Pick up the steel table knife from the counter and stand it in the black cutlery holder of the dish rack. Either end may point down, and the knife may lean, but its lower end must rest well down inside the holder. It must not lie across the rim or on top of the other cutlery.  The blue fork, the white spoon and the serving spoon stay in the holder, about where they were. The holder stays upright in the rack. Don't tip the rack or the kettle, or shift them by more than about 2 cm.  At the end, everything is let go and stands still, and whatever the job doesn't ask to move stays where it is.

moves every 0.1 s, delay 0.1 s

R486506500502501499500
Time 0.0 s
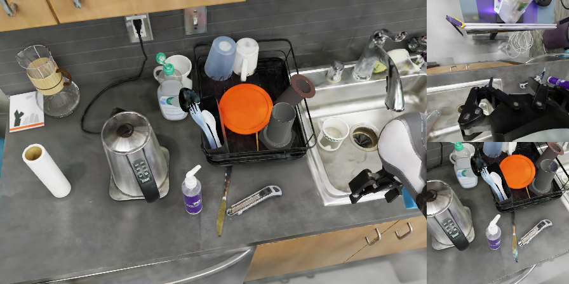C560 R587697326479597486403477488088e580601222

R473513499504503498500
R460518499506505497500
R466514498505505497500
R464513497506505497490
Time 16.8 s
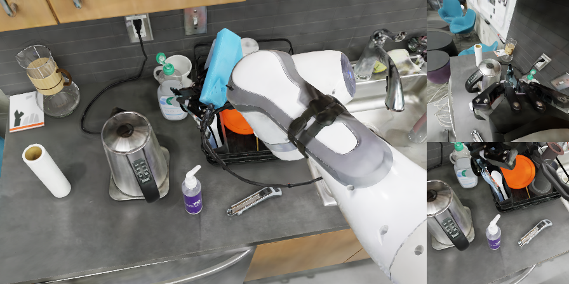C560 R484655369422555530524482595017e572597241

R507530505
R506534506503500501490
R505536507503500501490
R503537508503500501490
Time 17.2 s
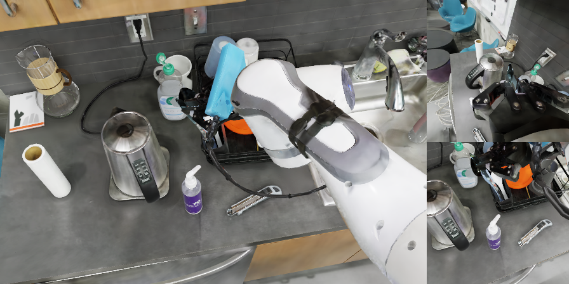C560 R486665368422556529524483596017e572597242

R501527508
R501524508
R500521508503500501490
R500519507503500501490
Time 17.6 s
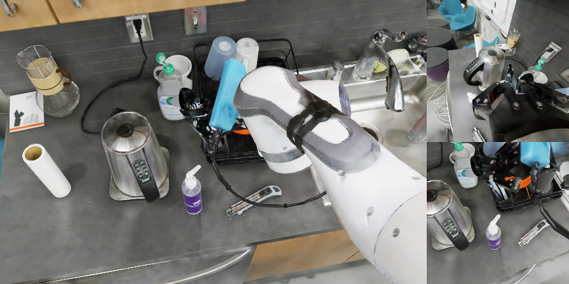C560 R487673368422555529524483596017e571597245

R500519507
R500517507
R500515507
R499512507
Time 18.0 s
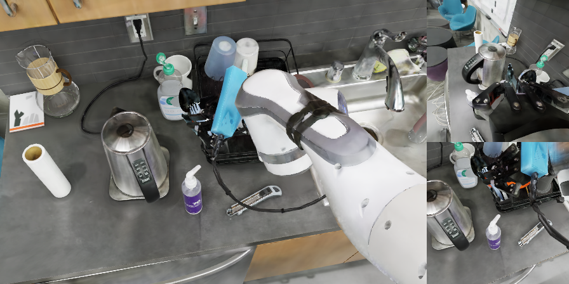C560 R488677368422555529524483596017e570597247

R499511506
R499512506
R499513506
R499512506
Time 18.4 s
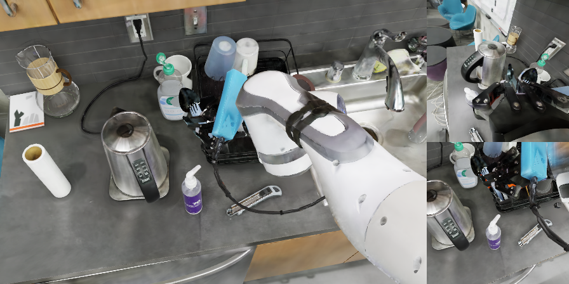C560 R488680368422555529524483596017e570597248

R499510506
R498507505
R498506505
R498506505
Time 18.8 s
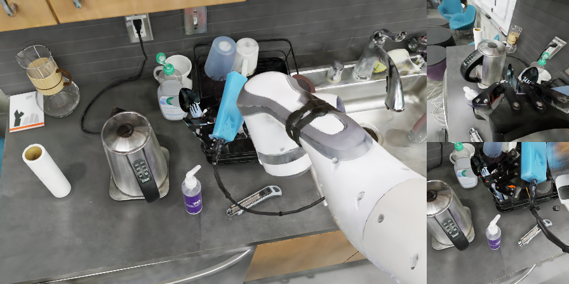C560 R488681368422555530524483596017e570597248

R498506505
R499506505
R500506505
R501505505
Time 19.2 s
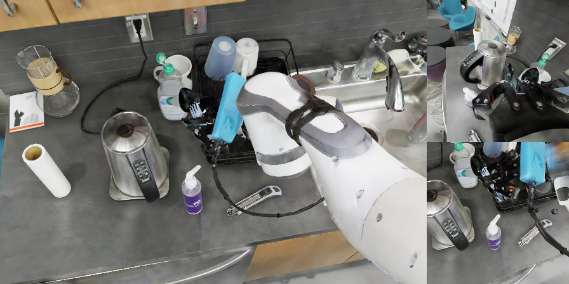C560 R488681369421554530524482595017e570597249

R502505505
R503505505
R503504505
R503504505500501498515
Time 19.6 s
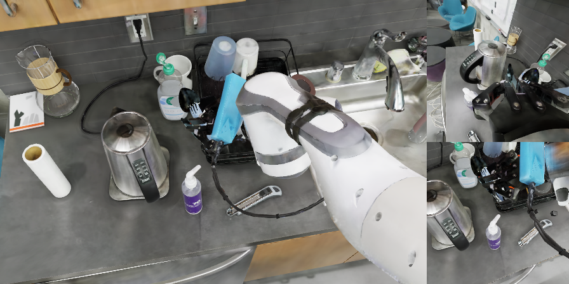C560 R487682369421553530524482595017e569597249

R503504505500501498515
R503504505500501498515
R500501502500500499507
R498496501
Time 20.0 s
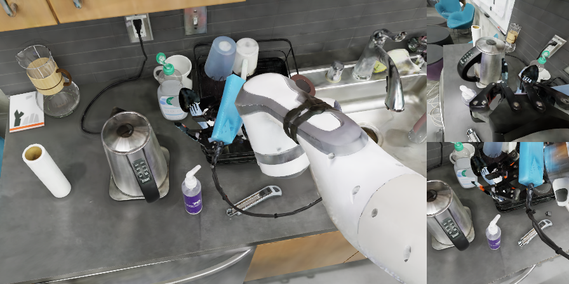C560 R489684370422555531525481595032e569597250

R498492500
R498492499
R498494498
R499496497
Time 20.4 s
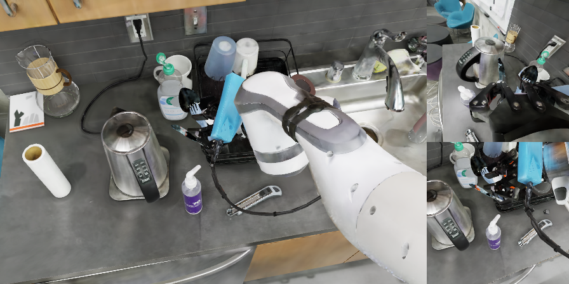C560 R488683371422555531525481595032e569597251

R499498496
R499498496
R509491492
R519484489
R529474485499500501528
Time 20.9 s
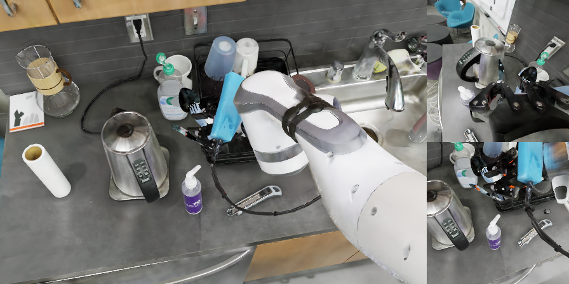C560 R488683371423555531524480595032e569597251

R536467480498500502528
R540461476498500503540
R541459474498500503540
R530472477498499502535
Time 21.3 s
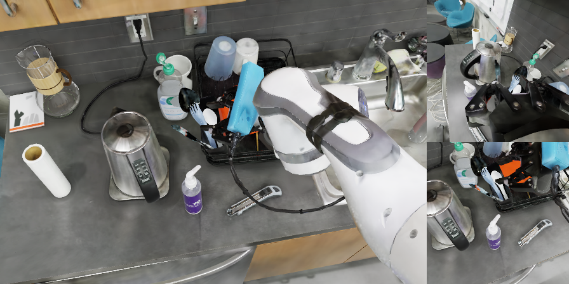C560 R498672369423555532525479595058e574597242

R518485481498499502526
R507498486497499502517
R502505490497499501508
R502507493497499501500
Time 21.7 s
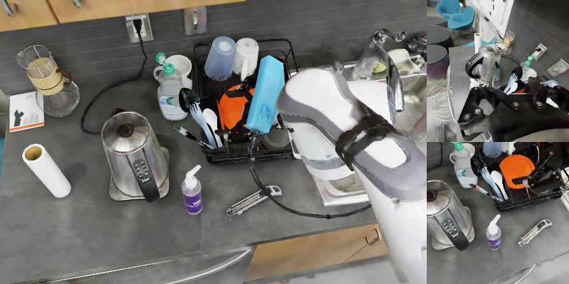C560 R503665365423554533525479594088e577598233

R502505494
R502503496
R502501498
R502499499
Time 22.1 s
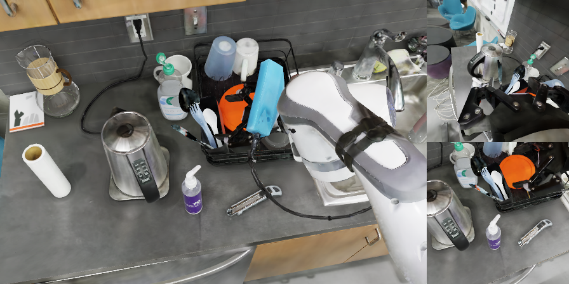C560 R503667364422555531524481595088e577598233

hold
hold
hold
hold
hold
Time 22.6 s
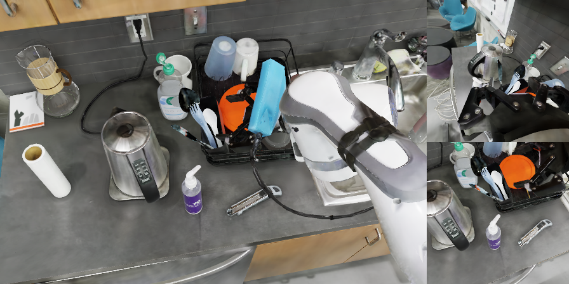C560 R504667364422554531524481595088e577598233

hold
hold
hold
hold
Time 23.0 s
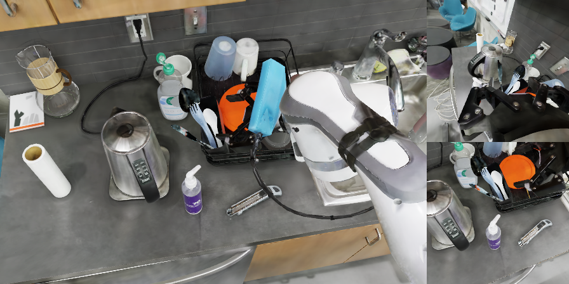C560 R504667364422554531524481595088e577598233

hold
hold
hold
hold
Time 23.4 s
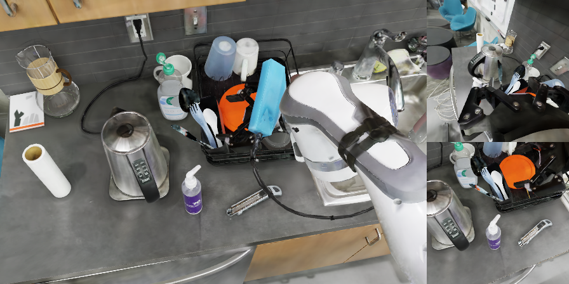C560 R504667364422554531524481595088e577598233

hold
hold
hold
hold
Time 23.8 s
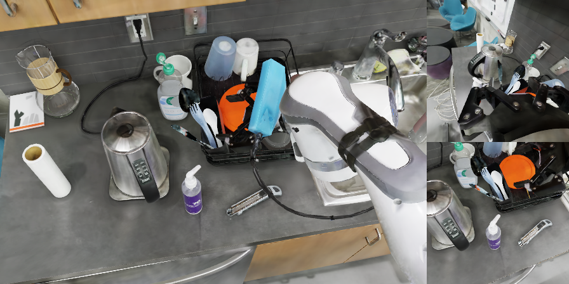C560 R504667364422554531524481595088e577598233

done
